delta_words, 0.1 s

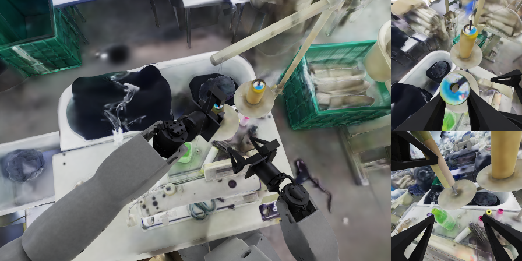R 145 704 138, -53 36 77, 84 31 44, 89. L 62 626 223, 57 63 53, 70 -4 -71, 34. Camera 1041, 0 97 26, 100 0 0

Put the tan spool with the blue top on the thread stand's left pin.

R left 1 down 2 near 2 L right 2 down 14 tipaway 0 close 7
